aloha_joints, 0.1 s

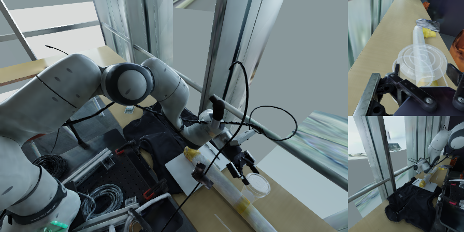R joints 11 67 -29 -81 -58 126 -59, 652 -330 151, -4 -94 -35, -97 -4 24, 86. Camera 210 -383 804, 43 58 -69, 81 -59 0
[0.192, 1.170, -0.498, -1.407, -1.004, 2.202, -1.036, 0.98]

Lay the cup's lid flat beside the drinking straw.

[0.186, 1.159, -0.489, -1.414, -0.992, 2.205, -1.055, 0.85]
